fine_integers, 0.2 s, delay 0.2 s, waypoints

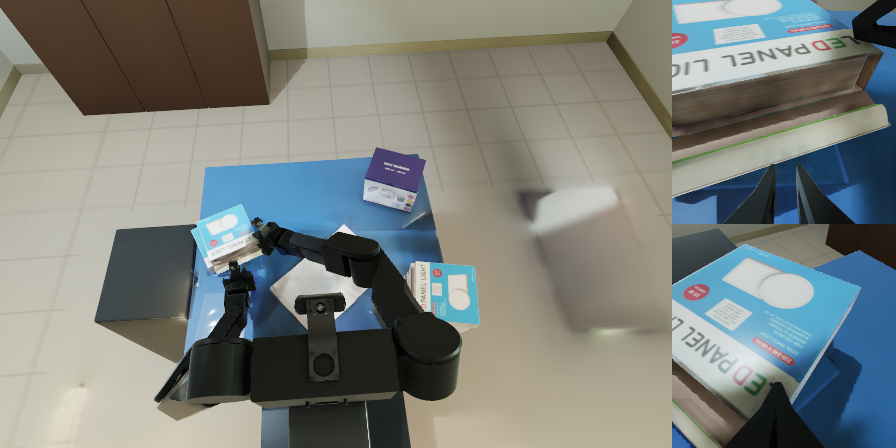R 535 232 121, 47 75 -47, 85 -53 0, 0. L 437 287 68, 90 6 -42, 6 -100 1, 13. Camera -139 -20 1330, 50 -3 -87, -7 -100 -1
53523,23247,12106,-20442,-11295,-12302,0,43727,28711,6767,-26234,-899,-16731,1332

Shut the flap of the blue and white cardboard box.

53087,22459,10703,-20678,-11468,-12034,0,44852,28934,8869,-26185,-896,-16772,1389
